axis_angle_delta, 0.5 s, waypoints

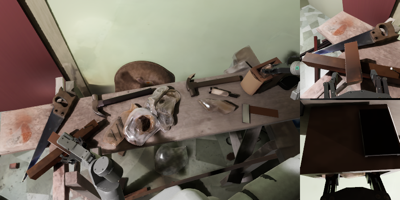R 336 -783 116, 64 -7 -76, 12 99 1, 52. L 497 170 128, 76 36 -54, 42 -91 0, 71. Camera 120 43 989, 39 -26 -88, -55 -83 0

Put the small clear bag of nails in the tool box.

right position: 0.0 -0.1 -0.9; rotation: 0.26 0.97 -0.02 1.5; gripper: 1.2
left position: 0.0 0.0 0.0; gripper: 7.2
